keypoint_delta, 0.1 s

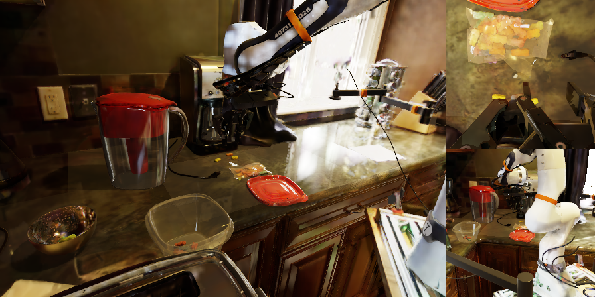R 38 287 771, -2 99 12, -86 4 -50, 47. Camera 409, 1 38 92, 100 -4 0

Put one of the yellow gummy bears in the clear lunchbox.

R507516547507502495492500505
